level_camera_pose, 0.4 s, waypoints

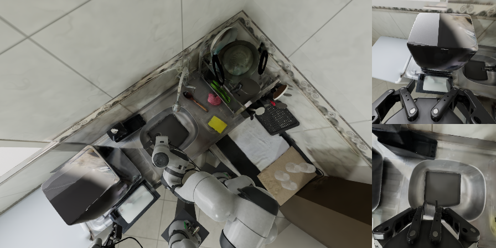R -154 1051 30, -14 97 21, 72 -5 69, 28. L -346 772 -354, -40 86 31, 65 3 76, 90. Camera 1315, 0 99 16, 100 0 0
R462763257486597521572495569028 L413693161460586531565503576090

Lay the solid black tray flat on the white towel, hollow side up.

R443809260496600497576505565028
